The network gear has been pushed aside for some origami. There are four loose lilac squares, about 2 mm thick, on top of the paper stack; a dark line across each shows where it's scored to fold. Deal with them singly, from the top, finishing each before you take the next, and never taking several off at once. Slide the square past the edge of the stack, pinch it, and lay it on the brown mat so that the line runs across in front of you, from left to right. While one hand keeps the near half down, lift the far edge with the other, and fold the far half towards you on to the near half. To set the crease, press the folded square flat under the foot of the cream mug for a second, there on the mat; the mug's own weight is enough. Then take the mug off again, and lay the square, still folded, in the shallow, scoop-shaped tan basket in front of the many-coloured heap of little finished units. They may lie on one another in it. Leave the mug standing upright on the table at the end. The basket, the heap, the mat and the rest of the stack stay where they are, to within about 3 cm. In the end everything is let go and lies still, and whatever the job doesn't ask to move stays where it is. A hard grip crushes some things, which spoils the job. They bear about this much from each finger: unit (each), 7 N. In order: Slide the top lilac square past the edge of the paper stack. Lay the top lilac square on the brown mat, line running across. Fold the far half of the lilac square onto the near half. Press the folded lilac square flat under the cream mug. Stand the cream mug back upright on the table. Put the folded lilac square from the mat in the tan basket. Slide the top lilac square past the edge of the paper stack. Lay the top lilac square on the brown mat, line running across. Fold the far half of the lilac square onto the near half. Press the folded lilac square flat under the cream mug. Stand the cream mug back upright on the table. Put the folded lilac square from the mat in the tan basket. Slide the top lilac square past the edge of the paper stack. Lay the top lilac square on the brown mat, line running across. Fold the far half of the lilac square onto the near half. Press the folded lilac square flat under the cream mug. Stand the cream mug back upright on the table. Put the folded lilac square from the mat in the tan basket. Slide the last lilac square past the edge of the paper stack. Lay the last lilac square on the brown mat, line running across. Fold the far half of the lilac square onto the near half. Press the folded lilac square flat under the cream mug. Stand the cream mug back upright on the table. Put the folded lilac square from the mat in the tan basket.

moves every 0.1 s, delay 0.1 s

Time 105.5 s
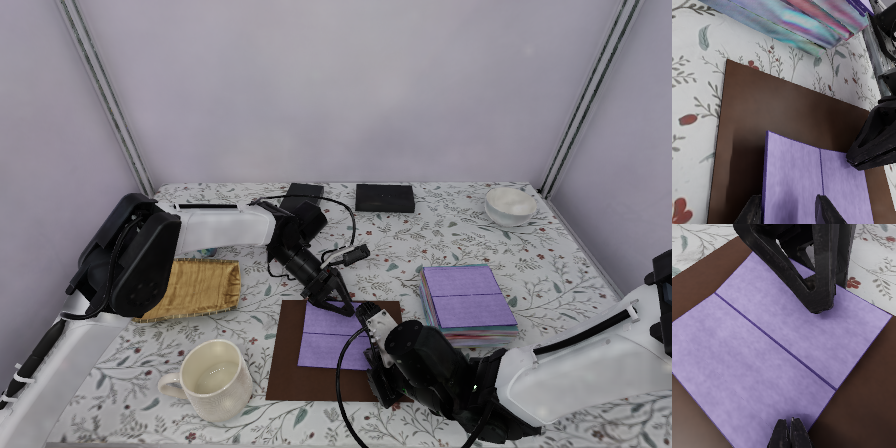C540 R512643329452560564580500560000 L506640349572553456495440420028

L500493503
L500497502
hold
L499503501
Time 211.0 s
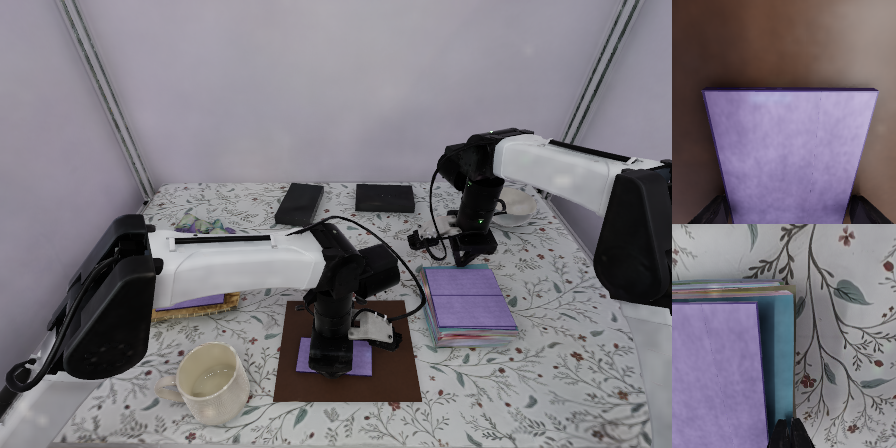C540 R561629369500600500502500600000 L497644327498600500495500400067

L499502499499500501495
L499502499499500501495
L499502499499500501495
L499502499499500501495
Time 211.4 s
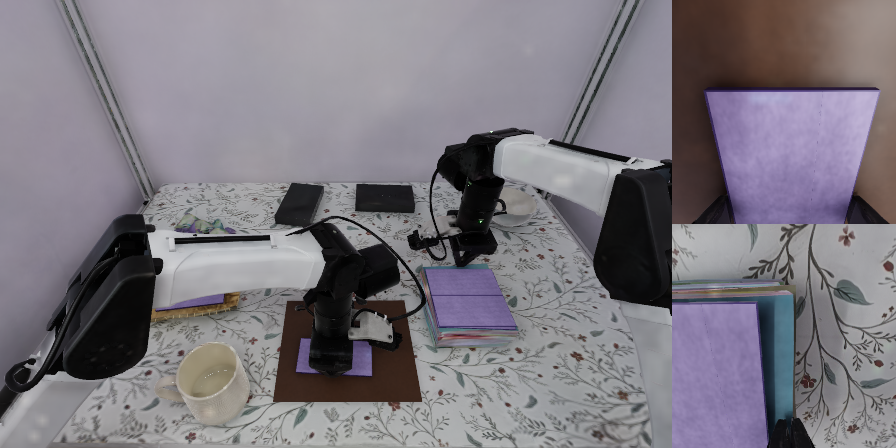C540 R561629369500600500502500600000 L497644327498600500495500400064

L499502499499500501509
L500502499
hold
hold
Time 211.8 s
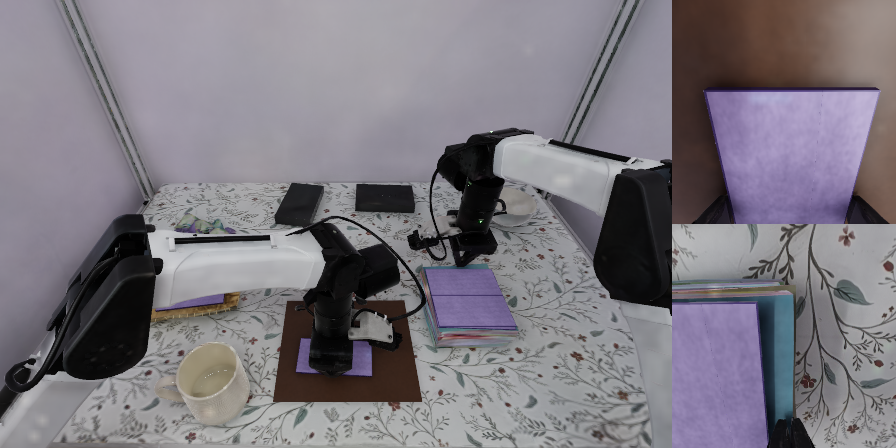C540 R561629369500600500502500600000 L497644327498600500495500400064

hold
hold
hold
hold
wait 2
